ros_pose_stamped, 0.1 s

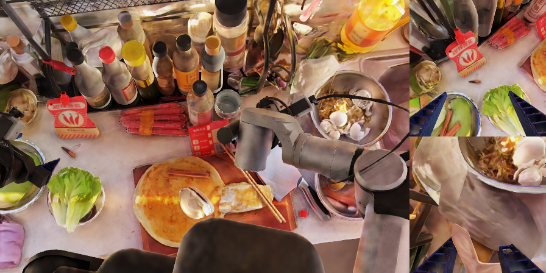R 461 -122 27, 49 -34 -80, -74 -65 -17, 55. L 242 417 199, 52 -22 -83, -38 -93 1, 103. Camera 137 27 1096, 21 4 -98, 18 -98 0
right_pose: {position: {x: 0.4612, y: -0.1220, z: 0.0266}, orientation: {x: 0.855, y: -0.413, z: 0.310, w: 0.048}}
right_gripper: {position: 0.0550}
left_pose: {position: {x: 0.2419, y: 0.4174, z: 0.1992}, orientation: {x: 0.938, y: -0.182, z: 0.288, w: 0.060}}
left_gripper: {position: 0.1034}

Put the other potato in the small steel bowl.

right_pose: {position: {x: 0.4611, y: -0.1214, z: 0.0316}, orientation: {x: 0.855, y: -0.413, z: 0.310, w: 0.048}}
right_gripper: {position: 0.0142}
